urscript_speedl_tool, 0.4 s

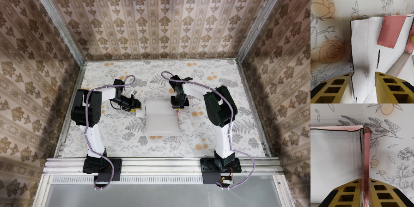R 108 924 503, -8 100 0, 100 8 -1, 5. L -130 918 501, 68 73 -4, 73 -68 -1, 24. Camera 946, -3 86 50, 100 3 0

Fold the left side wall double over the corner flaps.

speedl(in_tool([-0.004, 0.001, -0.001, -0.01, -0.02, 0.00]), a=5) # right
rq_move(254) # right
speedl(in_tool([0.000, 0.004, -0.004, 0.00, -0.01, 0.01]), a=5) # left
rq_move(255) # left
